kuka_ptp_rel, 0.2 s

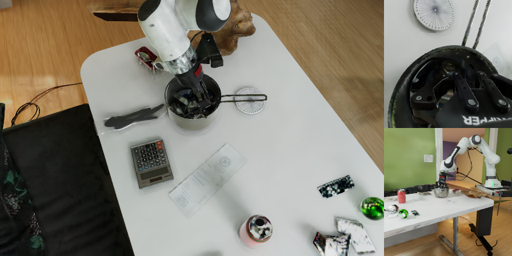R joints -2 39 16 -109 46 159 45, 653 188 78, 20 46 -87, 95 14 29, 24. Camera 1125 140 823, -46 0 -89, -2 100 1

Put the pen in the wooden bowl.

PTP_REL {A1 0.14, A2 -0.03, A3 -0.19, A4 0.05, A5 0.54, A6 -0.07, A7 -0.52}
GRIP(21.1)
